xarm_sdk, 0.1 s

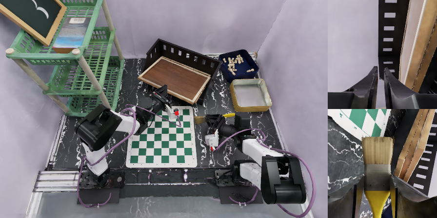R 259 -191 74, 46 79 -41, 38 24 89, 37. L 393 12 158, 74 -67 -6, -7 1 -100, 10. Camera -183 15 948, 50 1 -86, -1 -100 -2
right.set_servo_cartesian([259.1, -191.0, 73.6, 114.8, -11.1, 144.8])
right.set_gripper_position(340)
left.set_servo_cartesian([393.1, 12.4, 158.1, -93.6, -2.3, -132.4])
left.set_gripper_position(89)

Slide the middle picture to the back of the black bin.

right.set_servo_cartesian([258.9, -190.8, 73.6, 114.8, -11.1, 144.9])
right.set_gripper_position(0)
left.set_servo_cartesian([388.7, 18.8, 127.8, -99.2, -2.8, -131.1])
left.set_gripper_position(93)
